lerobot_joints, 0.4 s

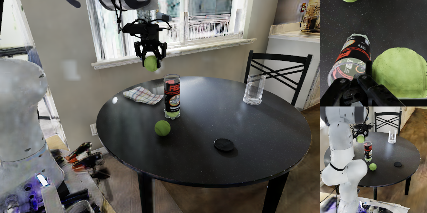R joints 34 -5 -28 -127 -1 124 -16, 523 57 274, 4 3 -100, -40 92 1, 65. Camera 10 -572 490, 59 67 -46, 74 -67 -4
{"j1.pos": 34.2, "j2.pos": -5.4, "j3.pos": -28.1, "j4.pos": -126.9, "j5.pos": -1.1, "j6.pos": 124.5, "j7.pos": -15.7, "grip.pos": 75}

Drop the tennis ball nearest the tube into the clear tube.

{"j1.pos": 29.5, "j2.pos": 11.0, "j3.pos": -30.2, "j4.pos": -109.3, "j5.pos": 6.6, "j6.pos": 118.8, "j7.pos": -25.7, "grip.pos": 28}
